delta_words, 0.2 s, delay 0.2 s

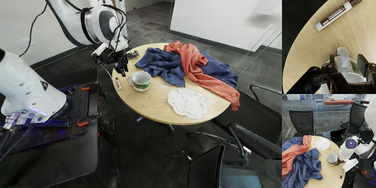R -102 396 484, 15 99 -4, 25 0 97, 44. Camera 507, -1 78 62, 100 1 0

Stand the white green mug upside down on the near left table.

R right 5 down 5 away 4 tipaway 0 open 1
